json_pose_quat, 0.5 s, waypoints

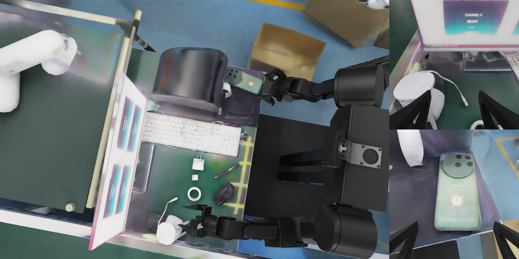R 197 -297 48, 73 -14 -67, -19 -98 0, 97. L 429 280 191, 91 1 -42, 1 -100 0, 62. Camera 424 126 1260, 2 -15 -99, -98 -19 1
{"right": {"position": [0.197, -0.297, 0.048], "rotation": [0.037, 0.911, -0.087, 0.402], "gripper": 0.097}, "left": {"position": [0.429, 0.280, 0.191], "rotation": [0.001, -0.843, -0.006, -0.537], "gripper": 0.062}}

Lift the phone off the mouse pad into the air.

{"right": {"position": [0.234, -0.308, 0.017], "rotation": [0.037, 0.909, -0.088, 0.405], "gripper": 0.098}, "left": {"rotation": [0.002, -0.843, -0.006, -0.538]}}
